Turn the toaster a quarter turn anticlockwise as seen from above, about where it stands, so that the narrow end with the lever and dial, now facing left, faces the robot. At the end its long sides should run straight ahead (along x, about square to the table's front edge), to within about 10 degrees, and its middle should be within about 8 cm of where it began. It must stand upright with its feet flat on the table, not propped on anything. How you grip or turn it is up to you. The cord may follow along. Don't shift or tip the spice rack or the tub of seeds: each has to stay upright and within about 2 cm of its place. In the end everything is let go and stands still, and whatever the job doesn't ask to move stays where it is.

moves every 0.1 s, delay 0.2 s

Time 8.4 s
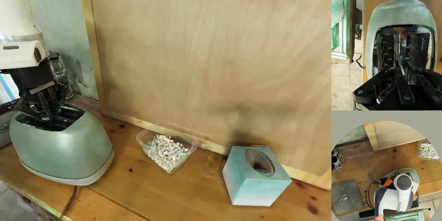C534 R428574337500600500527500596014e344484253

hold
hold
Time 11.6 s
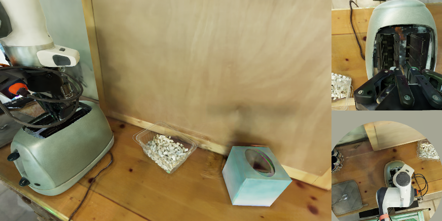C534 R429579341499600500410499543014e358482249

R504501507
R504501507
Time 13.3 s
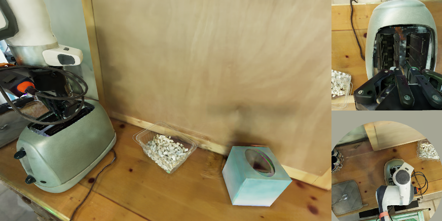C534 R431579343500600500409500541014e360481251

R496506496499500501508
R493498492
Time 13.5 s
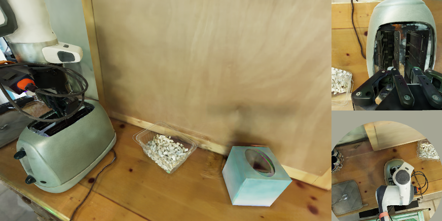C534 R432577344501600501409501541027e360481251

R492487490497501503500
R493465491498501502500
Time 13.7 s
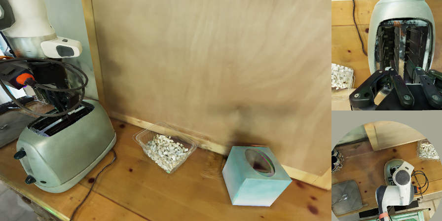C534 R432575345502600502409501541030e359481250

R494447493
R494442494499501502530
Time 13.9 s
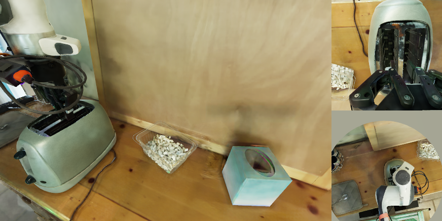C534 R432574344502600501409501541030e359481250

R494445496498501503530
R493460497498501503540
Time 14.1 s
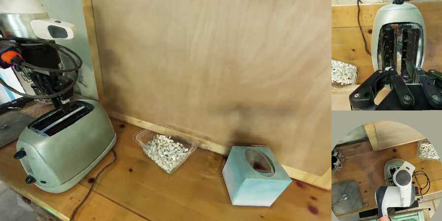C534 R432563343503600501409502541032e357482247

R494474499498500504540
R494492500498500504534
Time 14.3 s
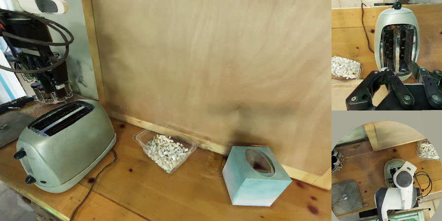C534 R432552342504600502409502541049e356483246

R495503500498500504524
R495510501497500504515
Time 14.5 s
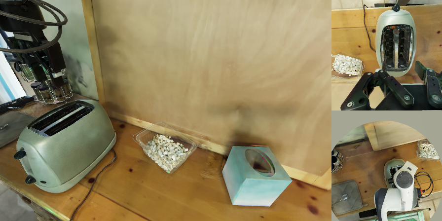C534 R432547342504600502409503542067e356483246

R495513501497500504506
R495513501497500504500
